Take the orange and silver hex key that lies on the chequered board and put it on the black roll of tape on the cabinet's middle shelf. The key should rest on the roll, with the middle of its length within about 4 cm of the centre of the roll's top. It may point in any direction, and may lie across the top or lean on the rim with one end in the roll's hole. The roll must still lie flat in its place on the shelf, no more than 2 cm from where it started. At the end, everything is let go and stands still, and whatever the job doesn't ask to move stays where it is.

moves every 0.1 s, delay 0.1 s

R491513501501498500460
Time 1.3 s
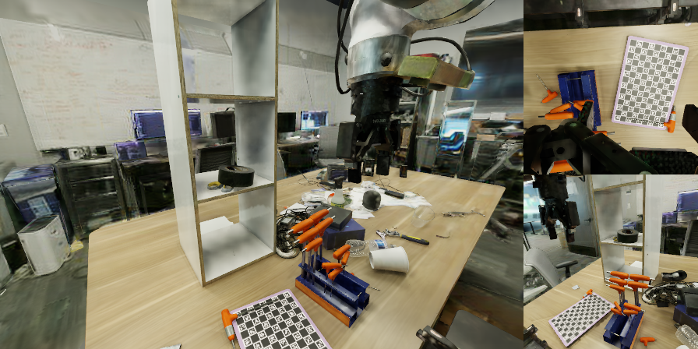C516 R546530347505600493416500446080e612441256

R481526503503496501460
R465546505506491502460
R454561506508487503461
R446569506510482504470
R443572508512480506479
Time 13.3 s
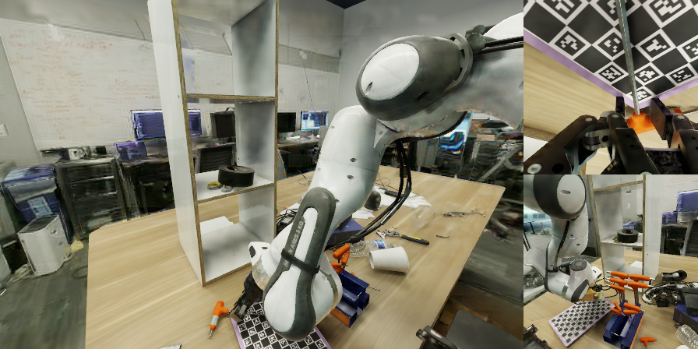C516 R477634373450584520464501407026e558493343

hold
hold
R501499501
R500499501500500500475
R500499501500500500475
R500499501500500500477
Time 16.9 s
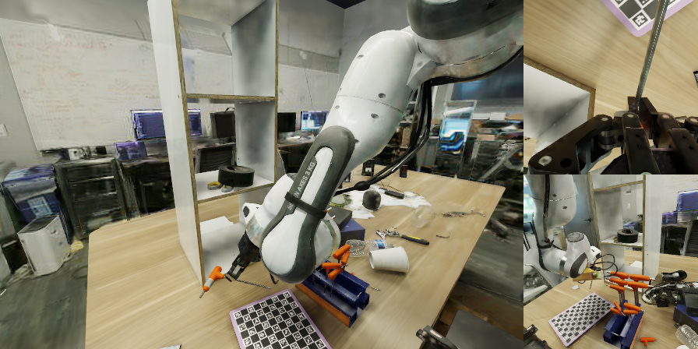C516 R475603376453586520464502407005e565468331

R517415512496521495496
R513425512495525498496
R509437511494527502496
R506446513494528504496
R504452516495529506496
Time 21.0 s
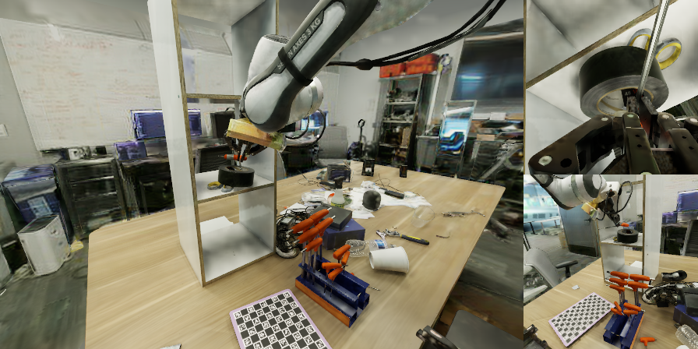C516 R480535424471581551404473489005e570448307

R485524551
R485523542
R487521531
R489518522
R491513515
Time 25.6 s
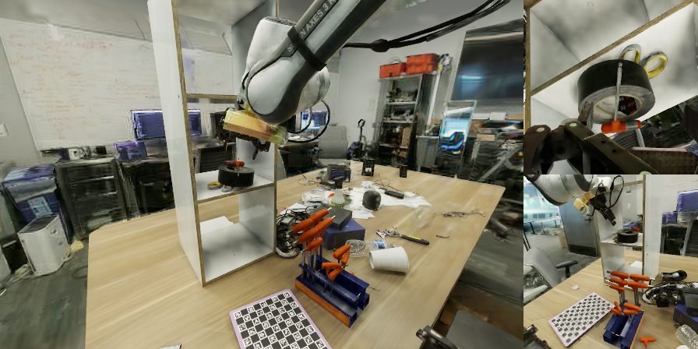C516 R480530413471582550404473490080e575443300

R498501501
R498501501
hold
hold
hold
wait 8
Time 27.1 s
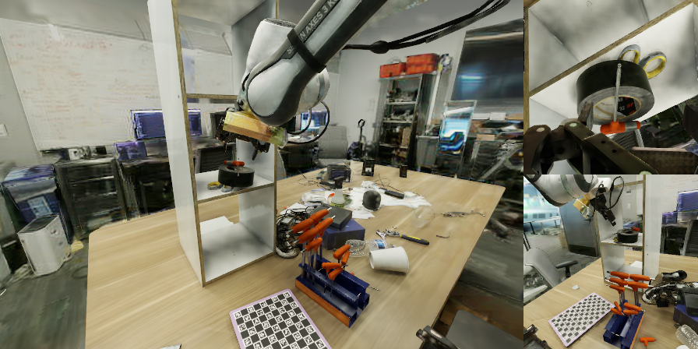C516 R480531413471582550404472489080e574444300

done
